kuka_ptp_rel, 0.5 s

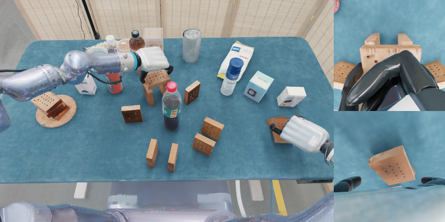R joints -4 -87 56 -49 -2 -69 -188, 337 -396 74, 45 -21 -87, 43 90 0, 93, tips -15 77 133, -22 157 138, -27 79 86, -39 82 70, -56 79 65. L joints -55 -94 -54 -61 43 -16 90, 520 63 125, 0 0 -100, 42 -91 0, 86, tips 13 80 130, 27 154 139, 30 80 88, 41 82 68, 57 79 64. Camera -3 -5 712, 54 3 -84, 3 -100 -2

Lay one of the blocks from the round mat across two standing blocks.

R: PTP_REL {A1 3.81, A2 -5.42, A3 -0.49, A4 11.49, A5 -0.55, A6 -5.17, A7 -2.32}
R: GRIP(99.3)
L: PTP_REL {A1 0.92, A2 -2.82, A3 -1.43, A4 2.12, A5 0.22, A6 -0.88, A7 3.10}
L: GRIP(42.0)
